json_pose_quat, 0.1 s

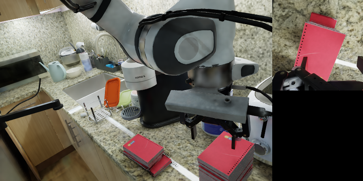R 612 -137 155, 0 -1 -100, -30 95 -1, 88. Camera 302 -333 498, 48 76 -43, 77 -60 -20
{"arm": {"position": [0.612, -0.137, 0.155], "rotation": [0.001, 0.152, -0.988, 0.005], "gripper": 0.088}}

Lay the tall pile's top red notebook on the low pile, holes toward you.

{"arm": {"position": [0.627, -0.149, 0.149], "rotation": [0.001, 0.091, -0.996, -0.001]}}
